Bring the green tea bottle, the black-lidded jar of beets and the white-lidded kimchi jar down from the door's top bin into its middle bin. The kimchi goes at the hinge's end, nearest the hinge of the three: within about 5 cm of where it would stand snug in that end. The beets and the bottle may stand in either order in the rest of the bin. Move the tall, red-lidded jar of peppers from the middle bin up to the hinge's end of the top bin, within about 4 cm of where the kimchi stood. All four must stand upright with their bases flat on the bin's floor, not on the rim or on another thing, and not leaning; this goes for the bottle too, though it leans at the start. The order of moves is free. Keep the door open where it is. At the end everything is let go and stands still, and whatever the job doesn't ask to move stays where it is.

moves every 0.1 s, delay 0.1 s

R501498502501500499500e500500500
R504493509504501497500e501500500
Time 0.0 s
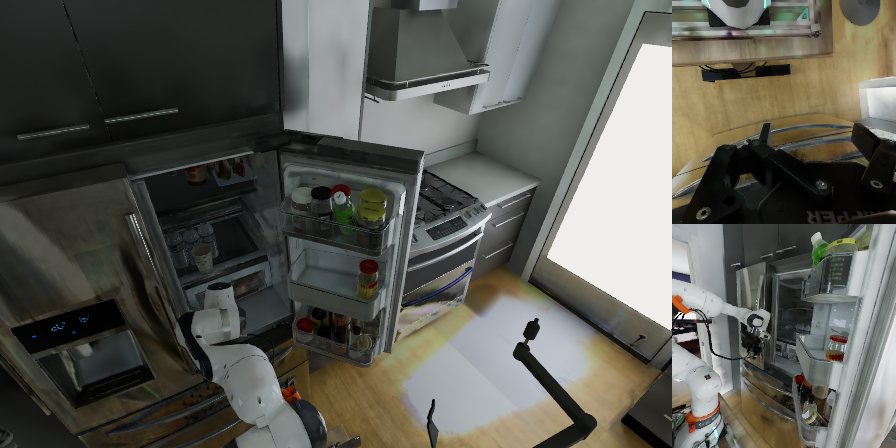C536 R407779415491596473408482465088e470697330

R509484519508501495500e502500501
R515471533513503491500e503500502
R520457545519505488500e505500502
R524442554523508486500e506500503
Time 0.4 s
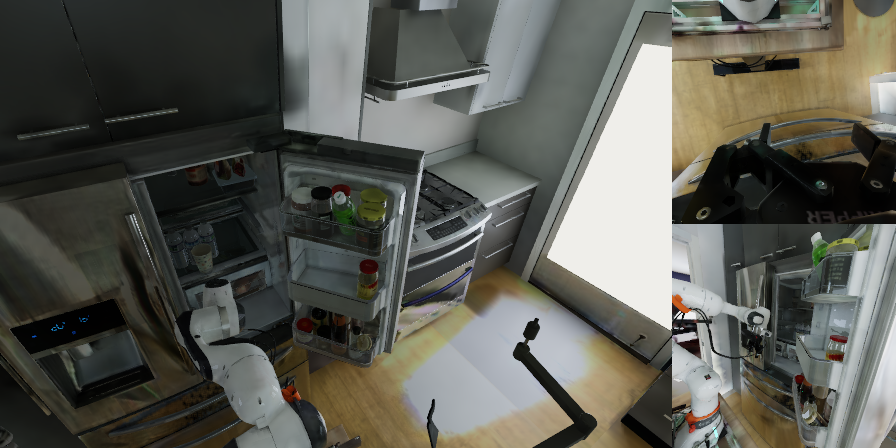C536 R411774423498599483407492465088e470697330

R529428561528510485500e508500504
R534414566531512485500e509500505
R539399567535515486500e510500505
R544386566538518487500e510500506
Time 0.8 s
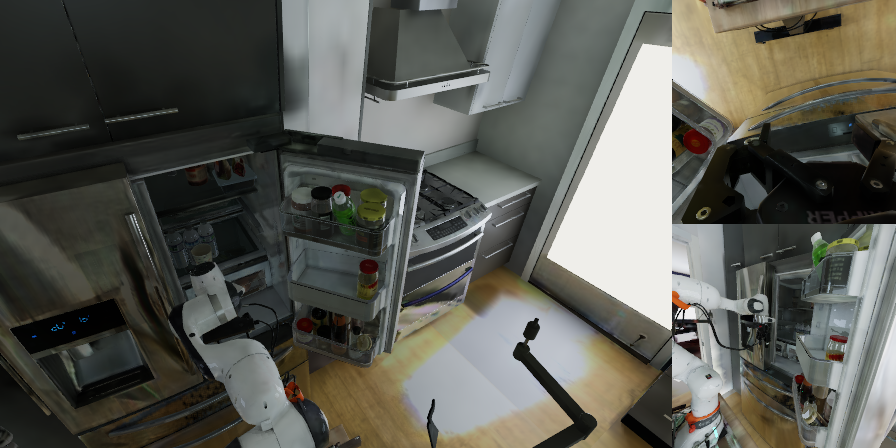C536 R421751442514598514404517476088e472697331

R548374561540521489500e509500506
R534408539528515493500e507500506
R537402533528517495500e506499507
R544392530532519495500e506499509
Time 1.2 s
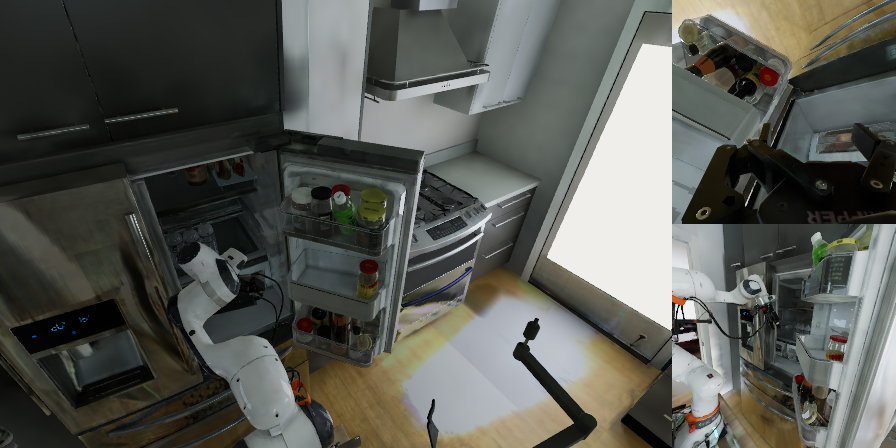C536 R433719458528585544405530501088e474697331

R554371528538523496500e506499510
R540404517527517498500e505499509
R542402509527517500500e505499509
R547398504529519501500e504498510
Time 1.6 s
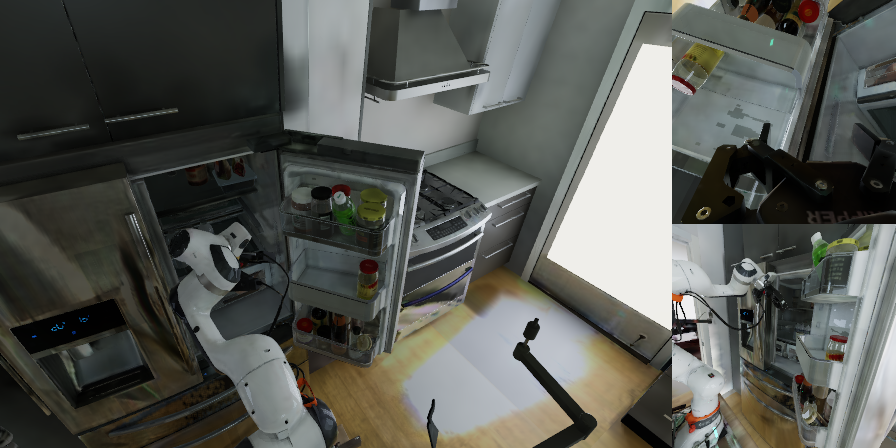C536 R447686465541565564409529529088e476698332

R554387499533521501500e505498510
R555389491533520503500e505498510
R551401486529518503500e504498510
R544419484525515504500e503498509
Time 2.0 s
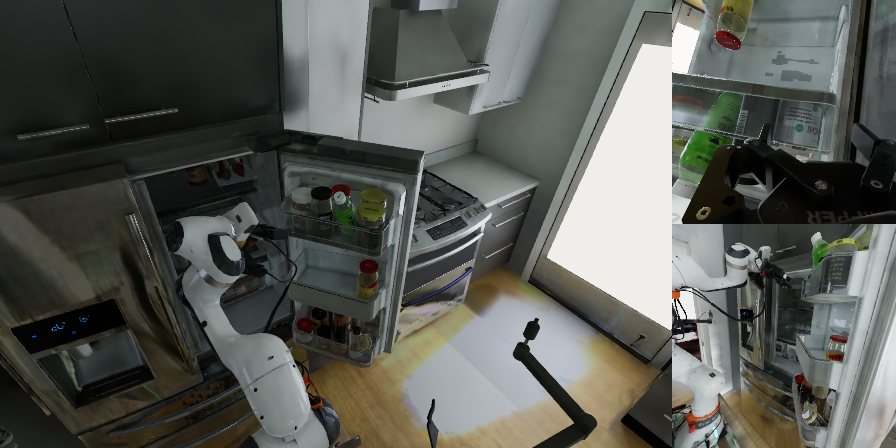C536 R464652463555541573417513555088e477698333

R534439487519512503500e502498509
R522460491513509503500e501498508
R511479497507505502500e500498508
R504491501503503501500
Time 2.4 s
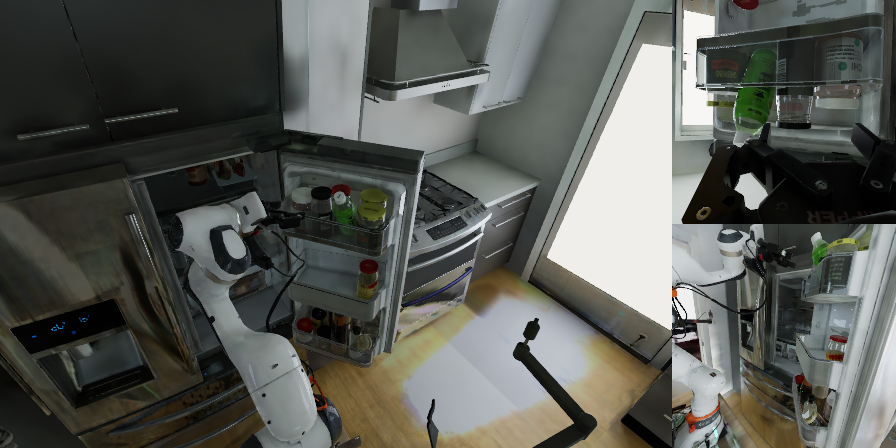C536 R473637458561530574423501564088e478698334

R500496503
R499498503
R499498503
R499499503
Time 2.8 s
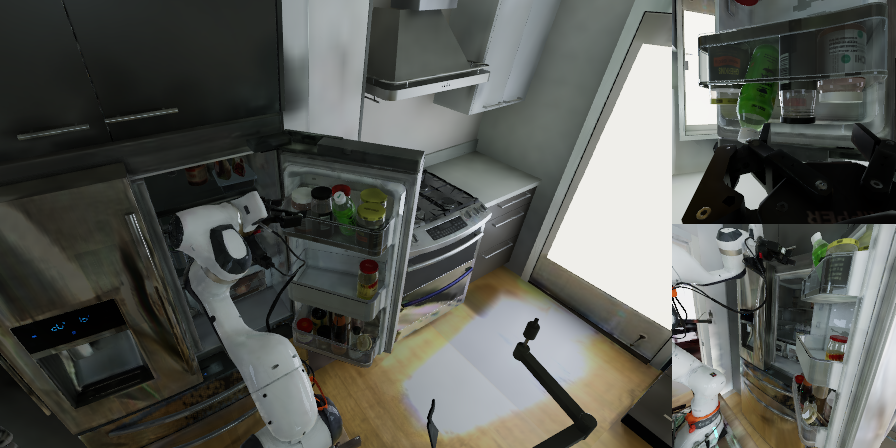C536 R474636458561529573423500564088e478698334

R499499504
R499499503
R500499502
hold
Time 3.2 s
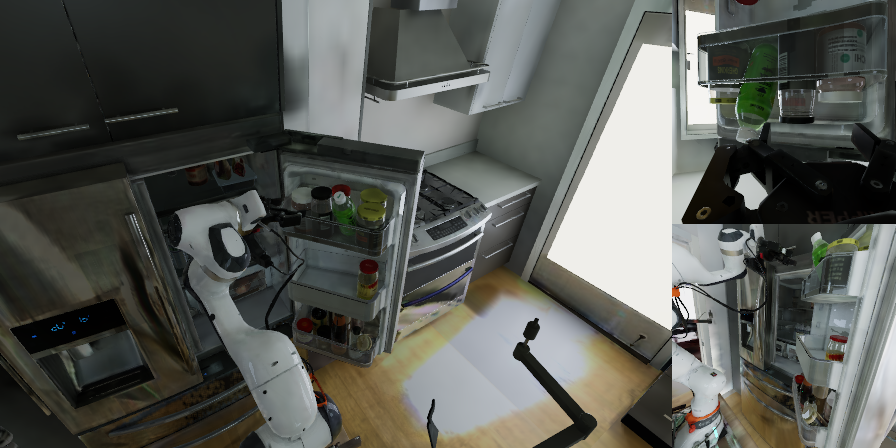C536 R473636459562529573424500565088e478697335

hold
hold
hold
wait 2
R505503508502509497489
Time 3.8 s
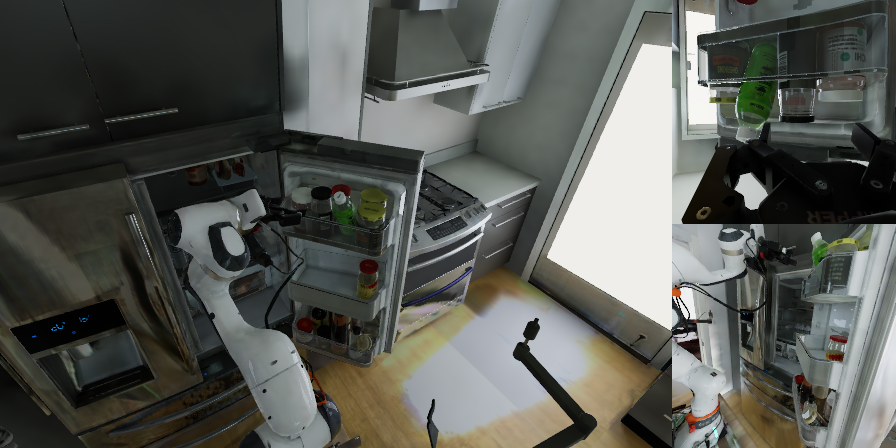C536 R473636459562529573424500565088e477697336

R511506516505519494489
R515508526506530492491
R517509534506537491500
R516505536503537494500
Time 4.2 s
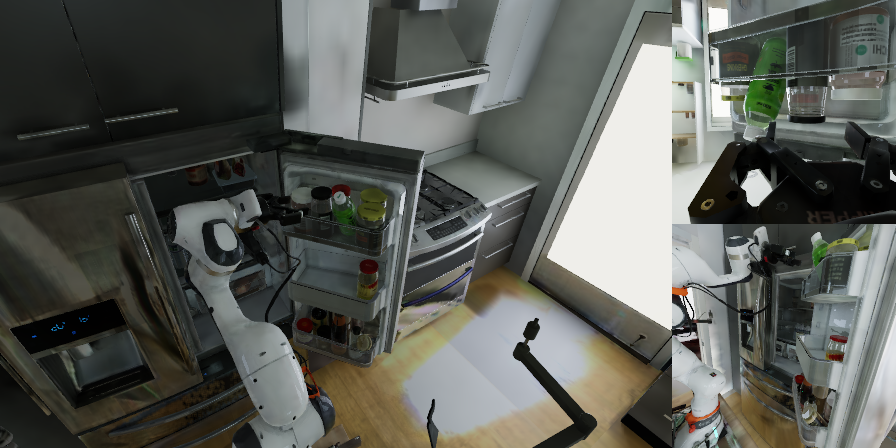C536 R478638464578522558441500580077e471695343

R515498535501536498500
R516492529500529502500
R517489525500524505500
R527492522500518506500
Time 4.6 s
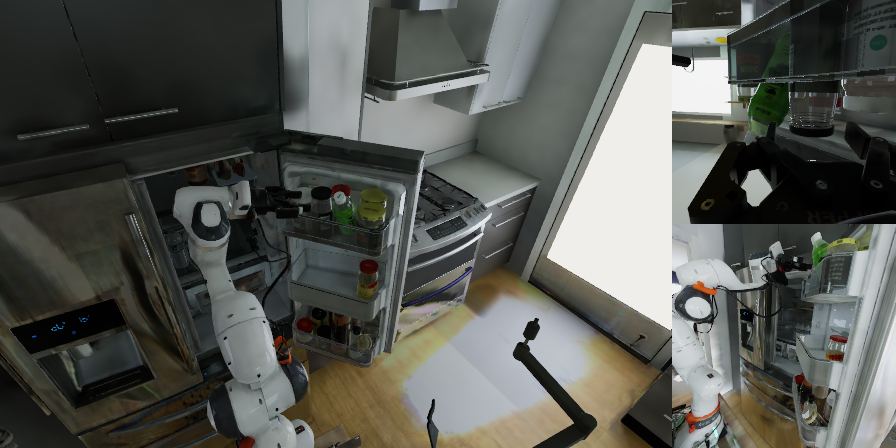C536 R482639472593520531468501595077e457692359

R536496520499513506500
R541503516498506505500
R542508513498500504500
R527506509498496502500
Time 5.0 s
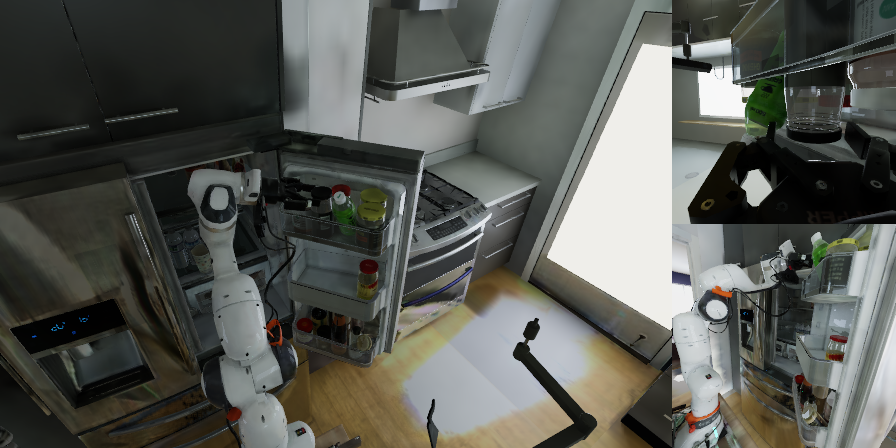C536 R493638477596522519481499598077e451694371

R513504505498495502500
R504505503498495502500
R501506504498495502500
R501506504498495502500
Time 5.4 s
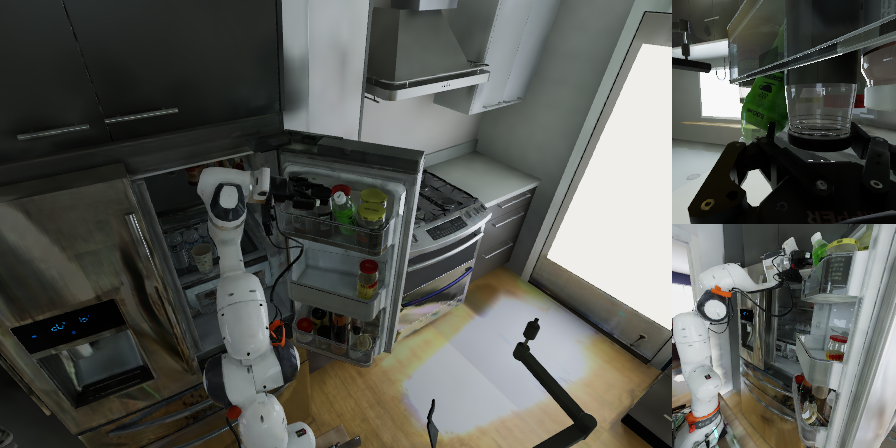C536 R496638477596522519481499598077e452694371

R501506504498495502500
R502506504498495502500
R502506504498495502500
R503505502498496501460
R504504501498497501460
R503503500499498500460
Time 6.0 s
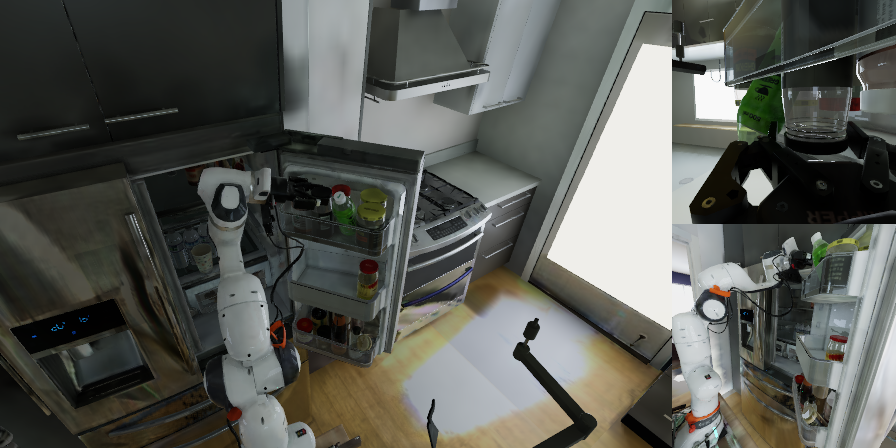C536 R495639478594524523477500597065e453693370

R502503499499500500460
R502503499499501500460
R502503499499501500460
R502503499
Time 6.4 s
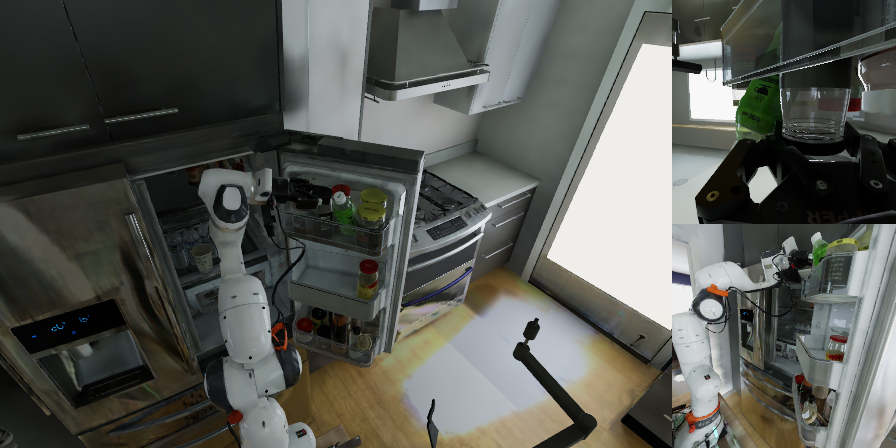C536 R496639478594524524475500597064e454693368

R502503499
R502503499
R502503499
R502492501500500499490
R503482503500498498490
R502471505501494496490
R501460506503490495490
R499454505504488494490
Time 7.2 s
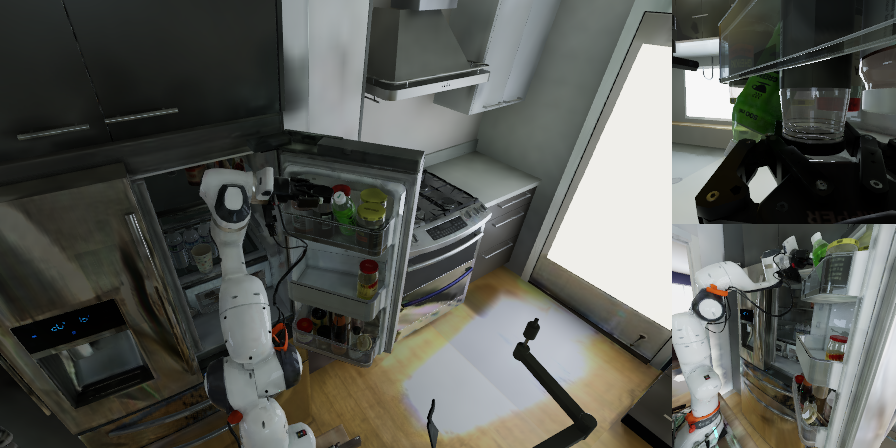C536 R496637480593523528471502596064e454693367

R497453502505487493490
R497455501505488493490
R497459501505488493490
R497463502504489493490
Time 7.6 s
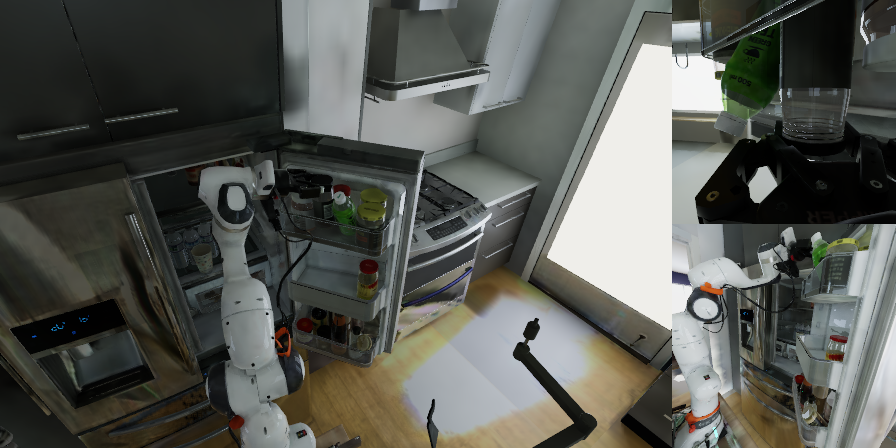C536 R495627480590517540459501591064e456692364

R496465502504489493490
R496467502504488494490
R496467501504488494490
R496467500504488494490
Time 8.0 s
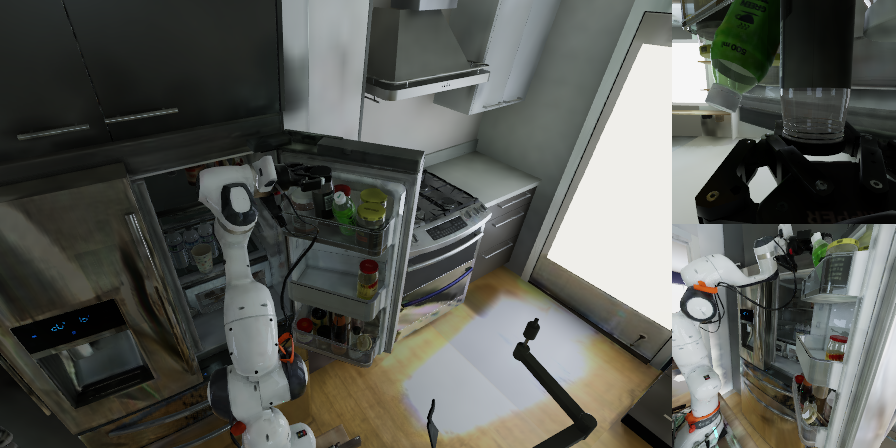C536 R494620481586512550450500586064e458692361

R496466500504488494490
R495465499505487494490
R494464499505486494490
R493463497505485494490
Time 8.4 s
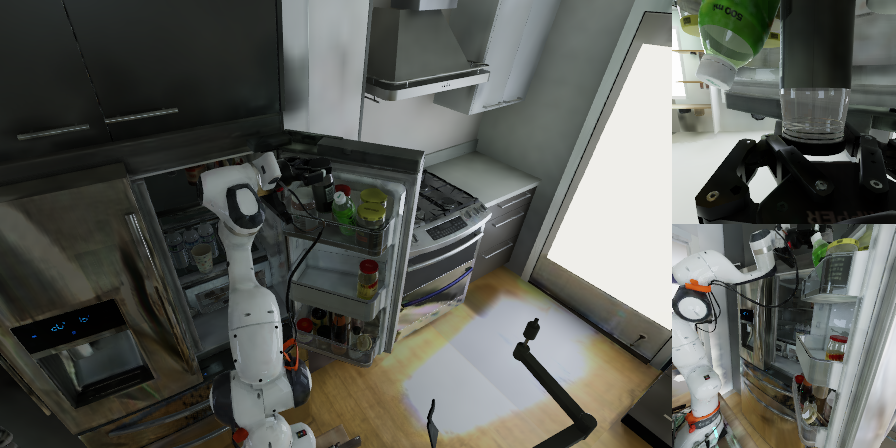C536 R493614481579507560439500580064e460692357

R492463496504484495490
R491462493504482495490
R491460491504480496490
R489459485503476497490
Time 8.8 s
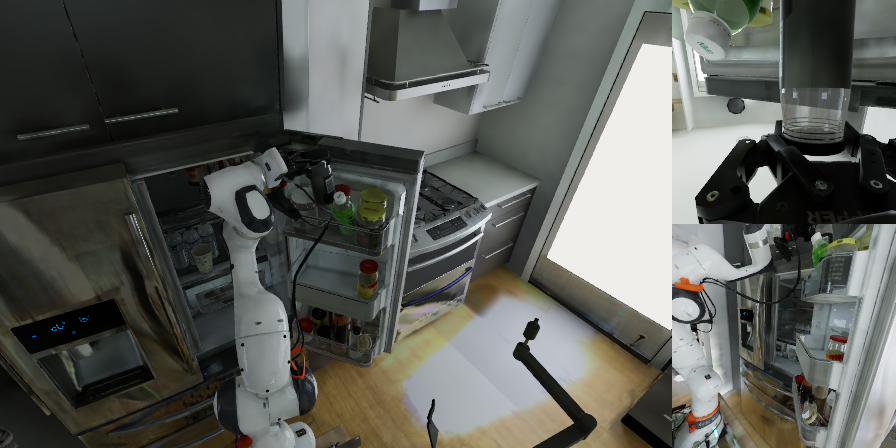C536 R491606479568504573426500568064e465692353

R487459479502473498490
R485468470499471500490
R483477464496470502490
R482499460491474503490
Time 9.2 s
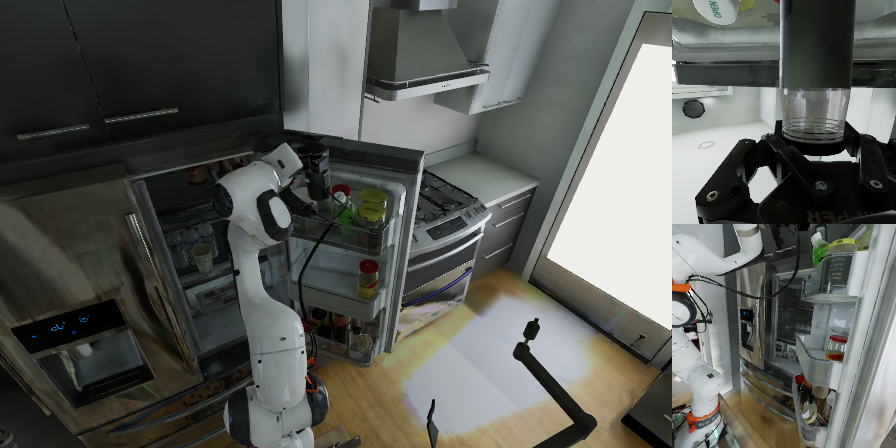C536 R488600472544507589410499544064e472694347

R482519458487478504490
R483542461486485503490
R482557464487490502490
R485565471491496501490
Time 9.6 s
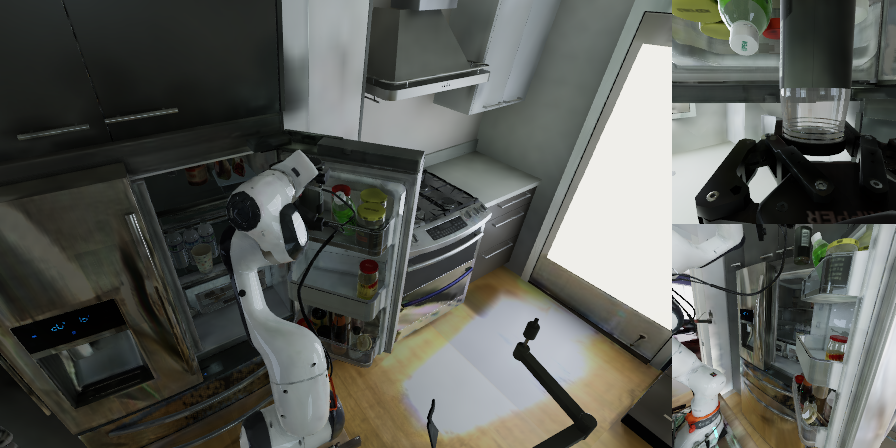C536 R484610459527522594404499528064e481698337

R489570476494499501490
R495573479498503501490
R500574481501506500490
R503571483505508499490
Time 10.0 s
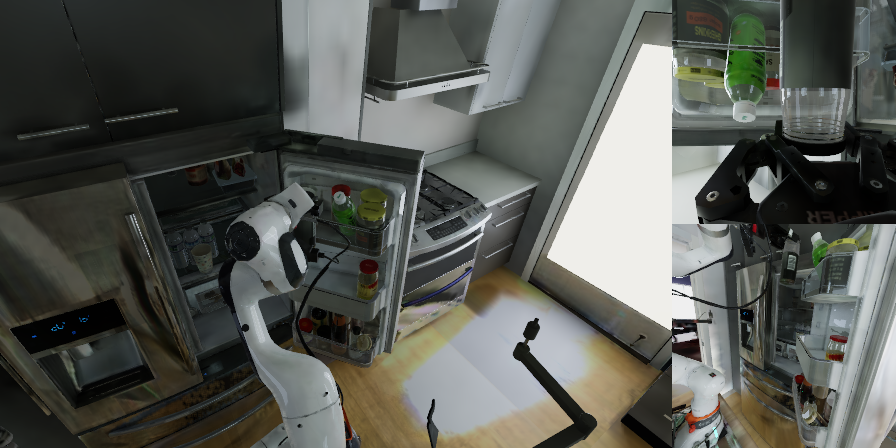C536 R480632452526530592404501527064e488706322

R504569485508508498490
R505566488511508497490
R506564489513507497490
R507561492516507496490
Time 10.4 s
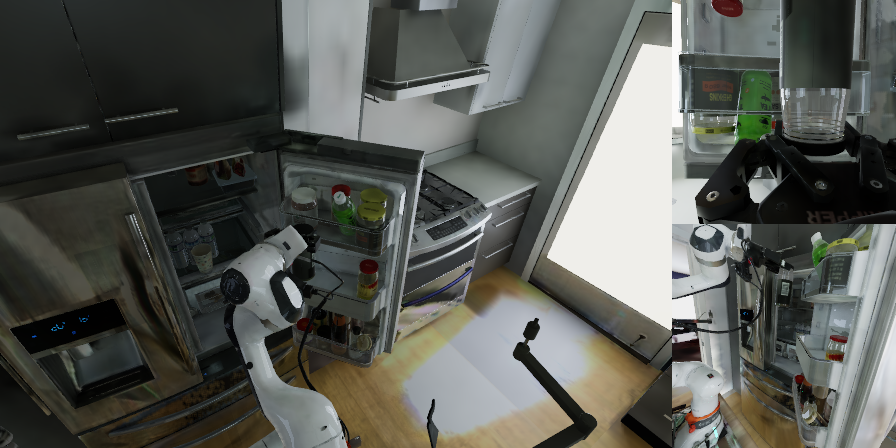C536 R479656449533526591406501534064e492718307

R508558493518507495490
R511553498521506494490
R514550503522505493490
R517541510520504494490
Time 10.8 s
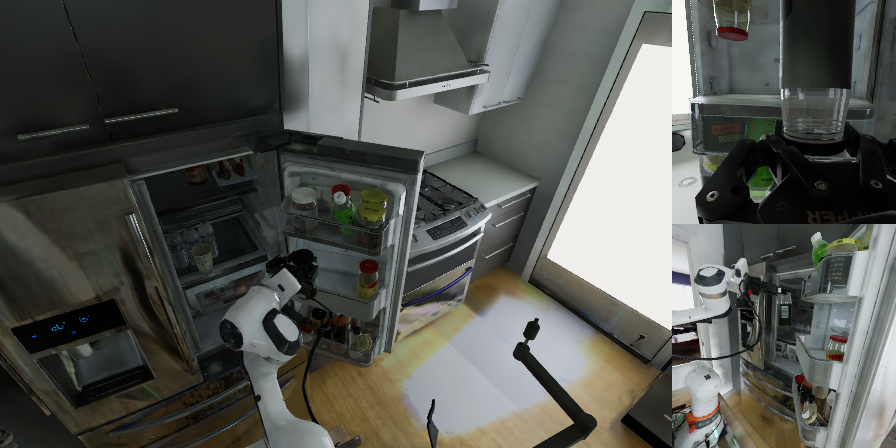C536 R480678450540509591408502540064e491729296

R518533516517503495490
R516507513511501498490
R514484509506500500490
R513469504504500500490
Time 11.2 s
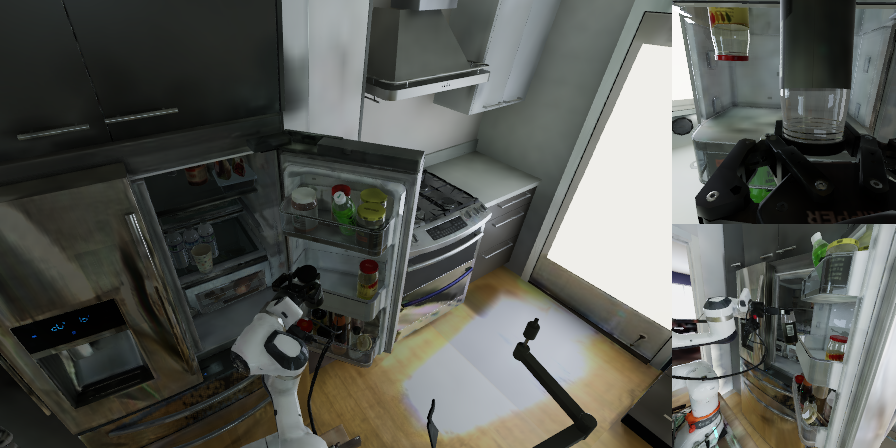C536 R481693454541501591409502541064e488734291

R513463502505500500490
R513465502505500500490
R513466502504501500490
R513467502504501500490
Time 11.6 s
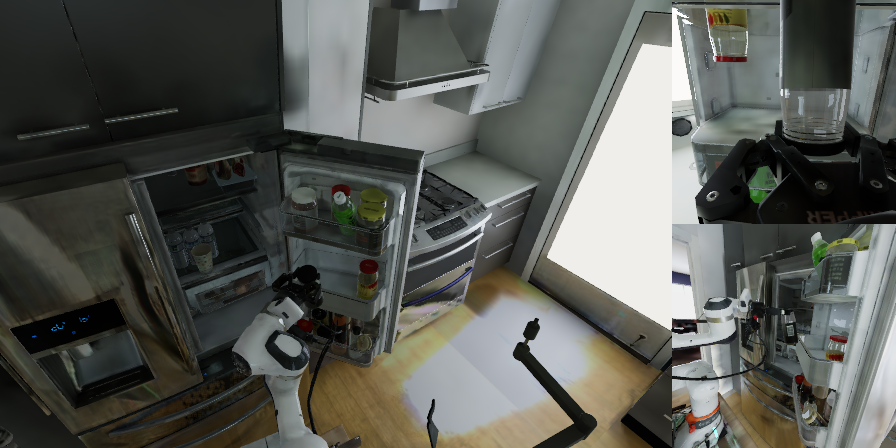C536 R481692453541500591409501541064e488734291

R513467502504501500490
R512470503504501500490
R509475504503500499490
R506481504
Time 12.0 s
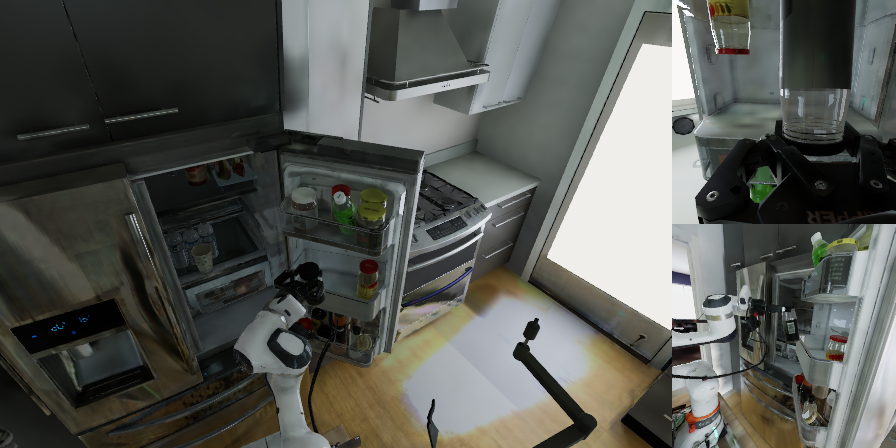C536 R484687453542498591409500542064e489733292

R503488502
R501494501
hold
R500501498
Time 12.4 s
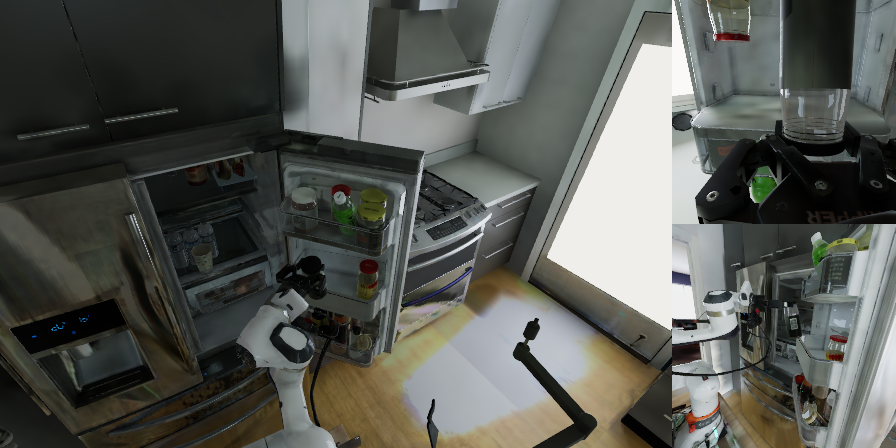C536 R484683455541497591409500541064e490731294

R500502498
R500502498
R508502515
R515502532
R518502541
R516500545
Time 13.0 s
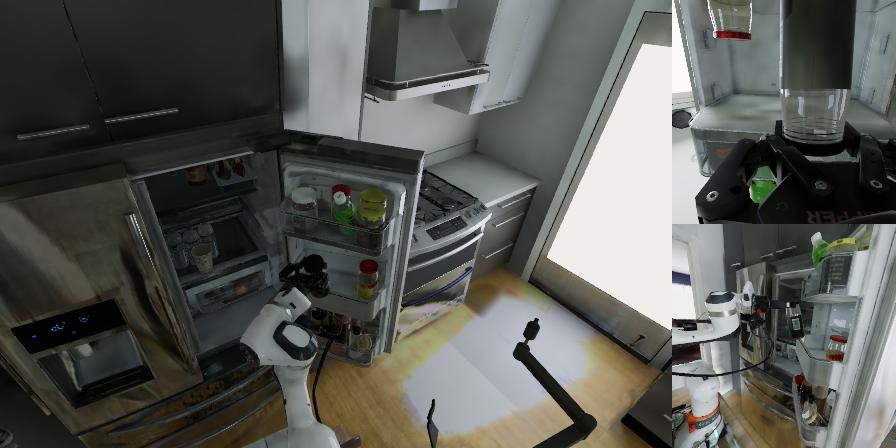C536 R488685459542496591409502542064e491729297

R511497541
R508495536501501502490
R507495532
R508496530
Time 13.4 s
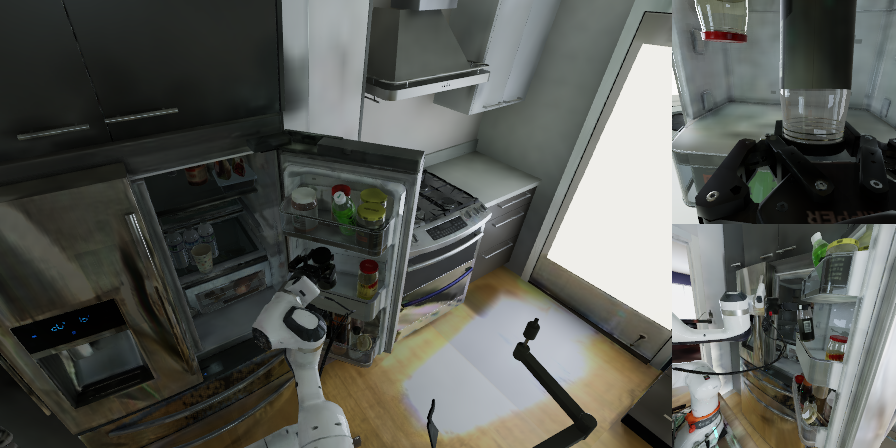C536 R492686470542497591409502542064e493721304

R509499531501502502490
R511502534501502502490
R512508539500502503490
R514512544499502504490
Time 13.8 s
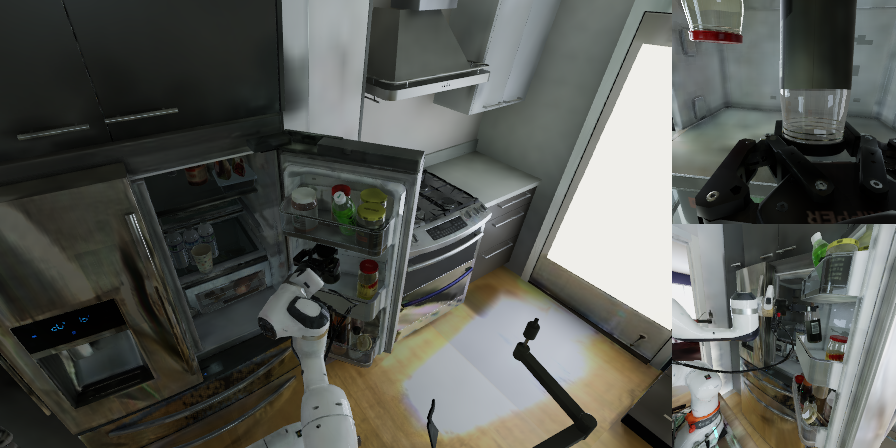C536 R496688478544498590410502544064e493715311

R514519545494503506490
R513523544491504507490
R511530538486505510490
R510538532483507512490
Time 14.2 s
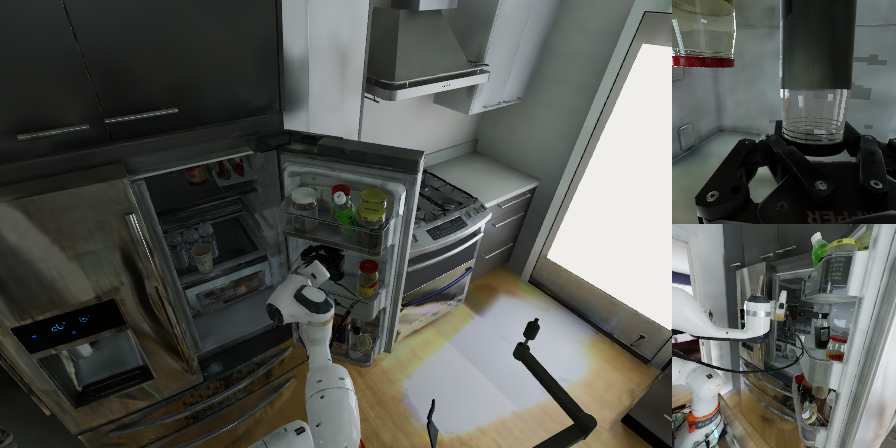C536 R501696490546507588411502546064e493709321

R507543522484507511490
R506547513487508509490
R503538505493505505490
R501530498498503502490
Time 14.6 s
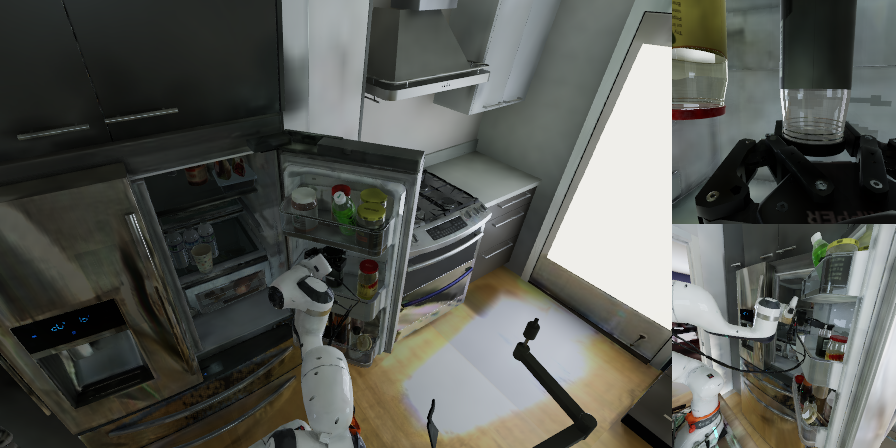C536 R503709496550522584414502551064e490705327

R499517494501502502490
R499507492502501502490
R500502492502501503490
R501502492501501503490
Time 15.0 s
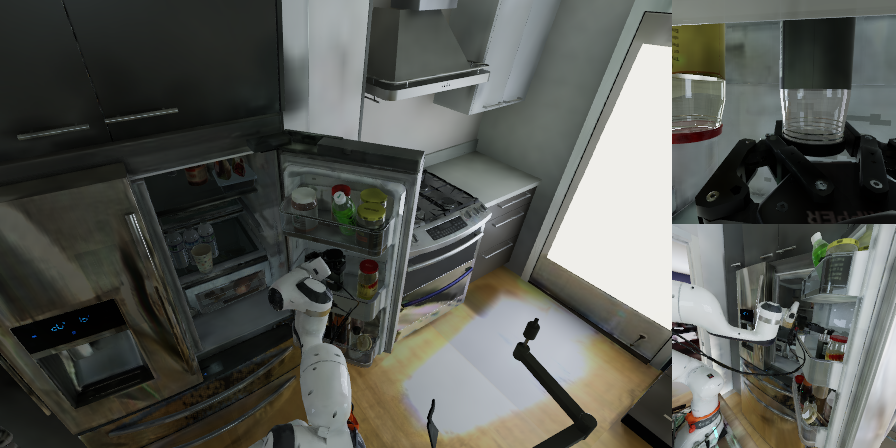C536 R503712497550522584414503551064e490704328

R501502492501501503490
R501502492501501503490
R501502492501501503490
R501502492501501503490
R500502492501501502490
R500503493
R500502495
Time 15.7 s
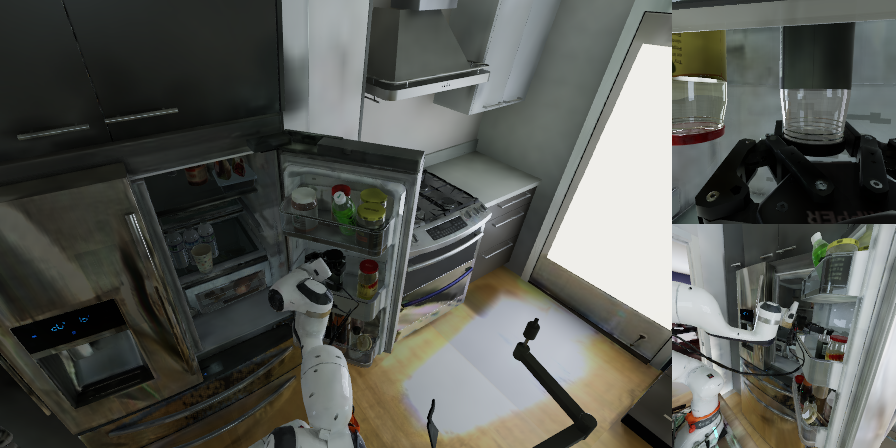C536 R503712495550523584414500551064e490705328

R500502497
R500502499
R499502500
R499502501
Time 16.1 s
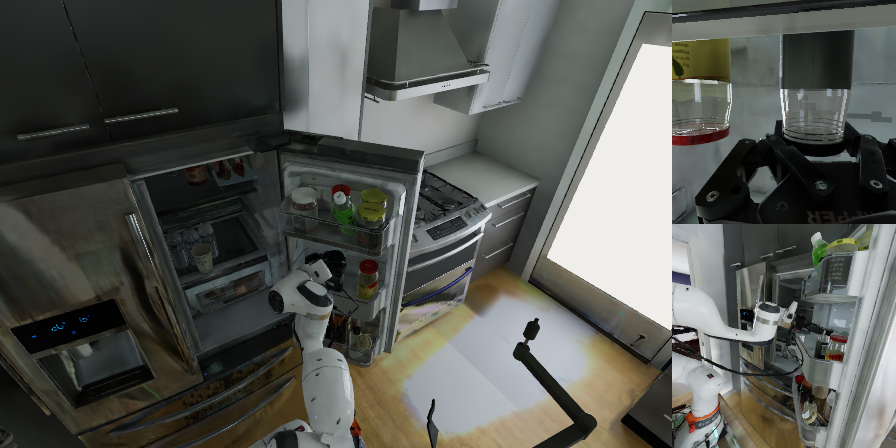C536 R503712494550522584414500551064e491705326

R499502501
R500502501
R500502501
R500502501
R500502501500501500514
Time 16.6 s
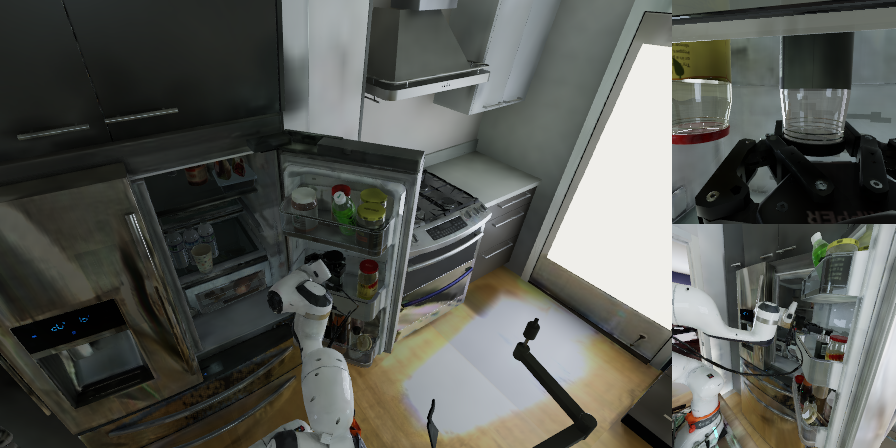C536 R503712494550522583414500552064e491705326

R500502501500501500513
R500502501500500500513
R501502502499500500506
R490497484
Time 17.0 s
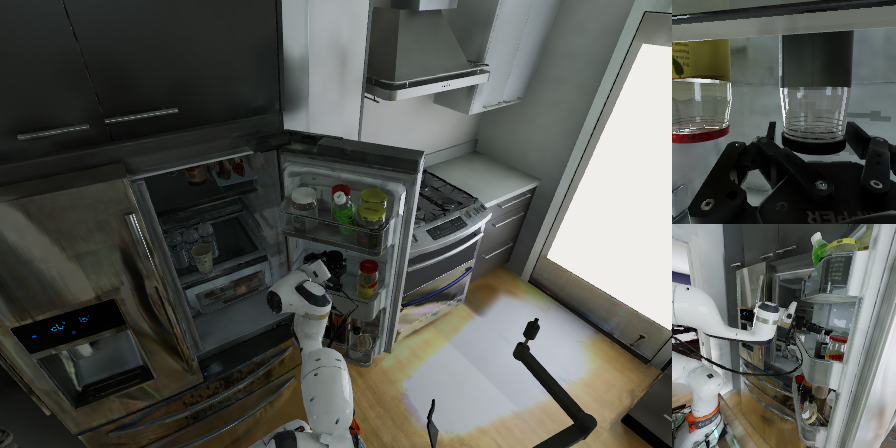C536 R502712494551522583415500552077e490706325

R479491466
R468479448498497501500
R461471435497495502500
R461456430496491502500
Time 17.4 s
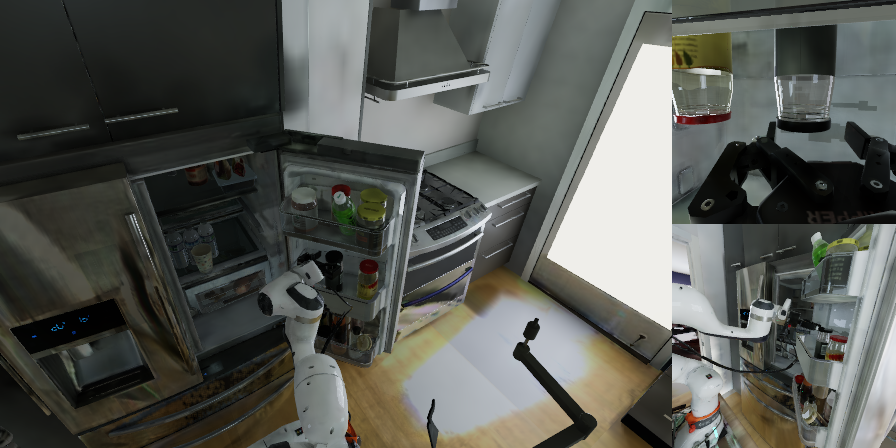C536 R494705486551521583415500552077e490709319

R461447430495489502500
R465442441495487502512
R467441452494486502512
R472441470494487502510
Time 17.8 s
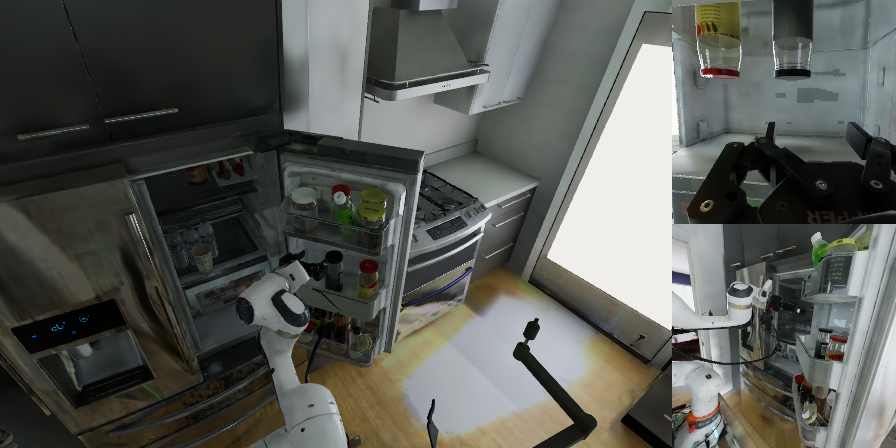C536 R484687467544523587411500545088e493717309

R475442484493487502500
R478440497493488502500
R479436506492488502500
R481432515492488502500
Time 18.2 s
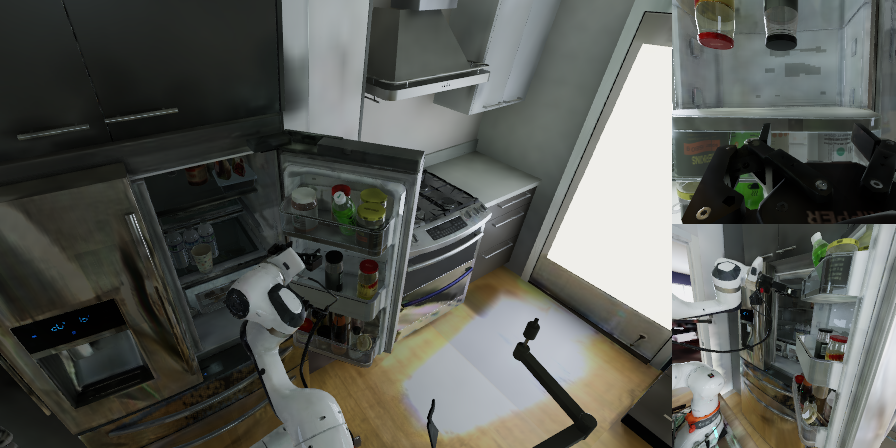C536 R478669461535526590407499536088e496717312

R481429522492488502500
R483432527492489501500
R486437531492489501500
R488443533492489500500
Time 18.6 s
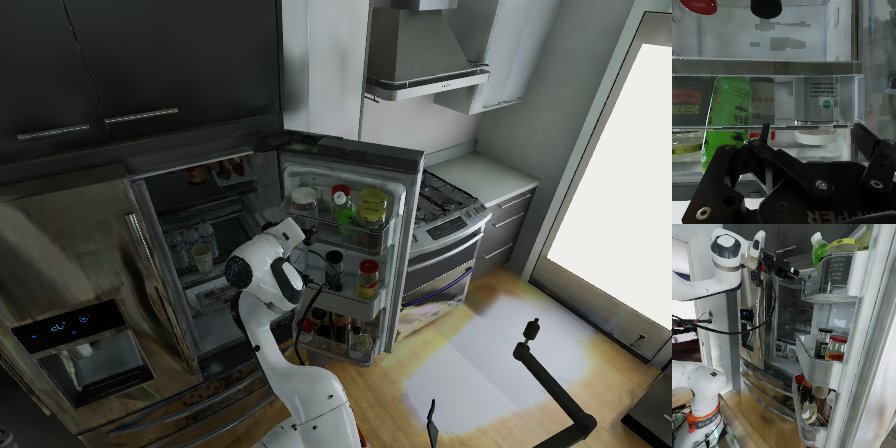C536 R475650464527530591404499528088e495710323

R490446533493489500500
R492464525495492500500
R493480516496494500500
R494493510497496500500
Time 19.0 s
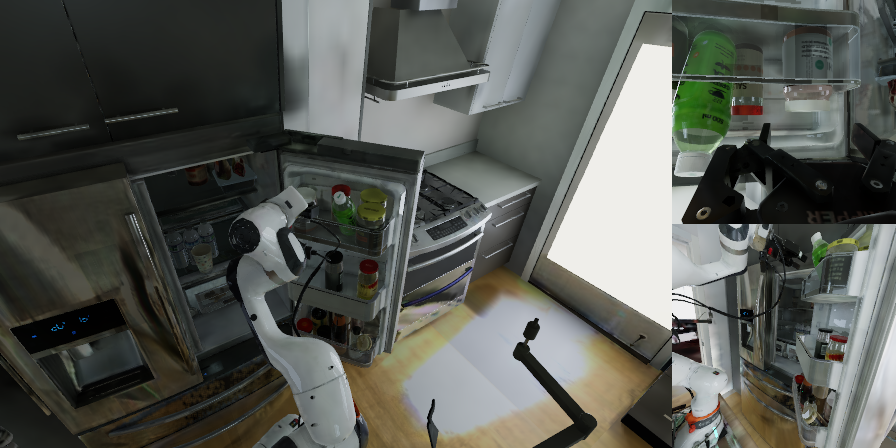C536 R474638471522533592403500523088e492703333

R495498506497496500500
R496500505497496500500
R496500504497496500500
R496500504497495500500
R495500504497495500500
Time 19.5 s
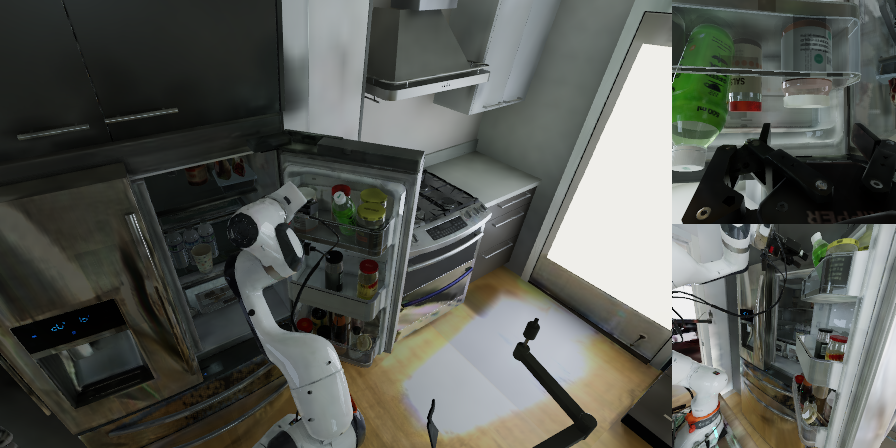C536 R474638471522534591403500523088e491702335

R496499504498496500500
R497499504
R498499503
hold
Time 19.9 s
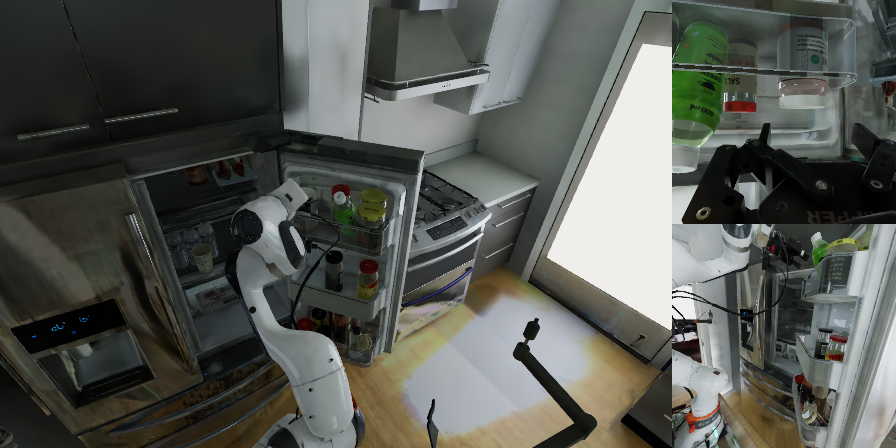C536 R473637472518536592402500520088e491702336

hold
hold
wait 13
R505511520
R509521542
